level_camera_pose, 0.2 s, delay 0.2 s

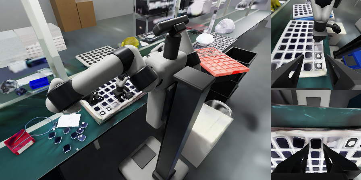R -105 716 750, 0 100 1, -72 1 -70, 41. L -231 605 660, 61 56 57, 69 -1 -73, 67. Camera 791, 0 64 77, 100 0 0
R474679437500600501428501430041 L442651415561556557569499427067

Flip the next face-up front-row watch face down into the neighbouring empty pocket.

R474683437500600500429500430041 L442651415561556557569499427068
